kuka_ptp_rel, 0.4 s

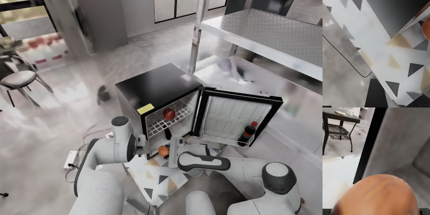R joints 95 -69 -117 -155 -27 180 -56, 442 -45 121, 33 80 -50, 93 -17 33, 72. L joints 0 -38 0 -158 0 119 45, 328 150 315, -1 -1 -100, 1 -100 1, 78. Camera -83 7 1082, 70 -3 -71, -6 -100 -1

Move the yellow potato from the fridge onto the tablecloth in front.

R: PTP_REL {A1 -6.96, A2 0.05, A3 -3.38, A4 -2.98, A5 -1.56, A6 -3.57, A7 -3.88}
R: GRIP(32.2)
L: GRIP(78.0)
